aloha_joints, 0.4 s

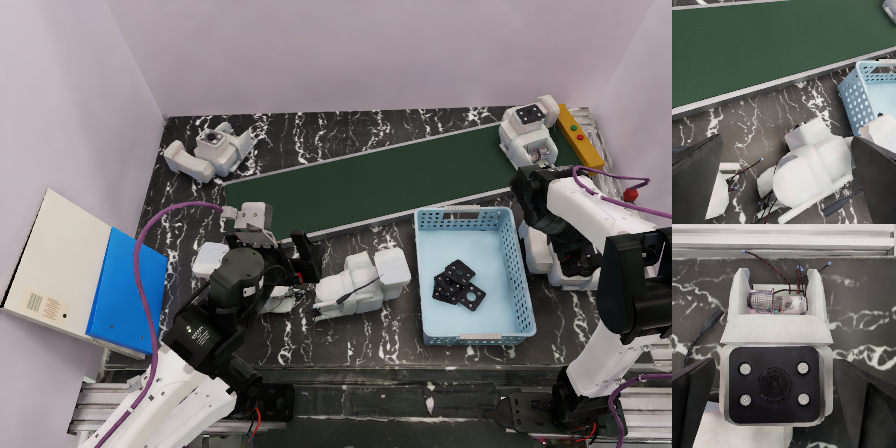R joints 11 101 71 -73 52 106, 294 -365 103, 2 -81 -59, -100 -2 1, 88. L joints -34 30 37 -25 -17 -24, 223 195 231, 92 -27 -28, -18 -93 31, 92. Camera -182 65 968, 52 7 -85, 5 -100 -5
[-0.602, 0.518, 0.639, -0.430, -0.304, -0.415, 1.00, 0.189, 1.761, 1.244, -1.279, 0.902, 1.844, 0.96]

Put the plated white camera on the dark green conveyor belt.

[-0.602, 0.518, 0.639, -0.430, -0.304, -0.415, 1.00, 0.189, 1.761, 1.243, -1.278, 0.903, 1.845, 0.40]
